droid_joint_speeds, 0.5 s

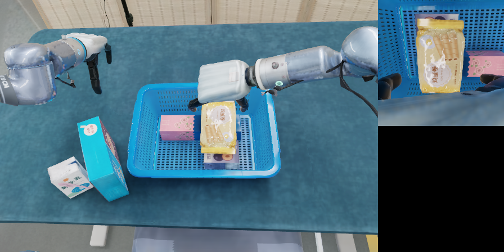R joints 51 -93 65 -74 -54 -42 -91, 403 4 161, 0 0 -100, -3 100 0, 99, tips -12 72 137, -19 157 139, -24 80 87, -36 83 68, -53 81 63. L joints -43 -67 -47 -99 -23 49 98, 487 293 173, -9 -17 -98, 99 2 -10, 99, tips 6 67 138, 17 156 141, 23 75 89, 35 81 71, 51 82 61. Camera 3 -1 712, 53 10 -84, 8 -99 -7

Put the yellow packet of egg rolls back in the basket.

[0.02, 0.09, 0.02, -0.07, 0.02, -0.01, 0.09, 0.02, 0.000, 0.000, 0.000, 0.000, 0.000, 0.000, 0.000, 0.000, 0.000, 0.000, 0.000, 0.000, 0.000, 0.000, 0.000, 0.00, 0.00, 0.00, 0.00, 0.00, 0.00, 0.00, 0.00, 0.000, 0.000, 0.000, 0.000, 0.000, 0.000, 0.000, 0.000, 0.000, 0.000, 0.000, 0.000, 0.000, 0.000, 0.000]
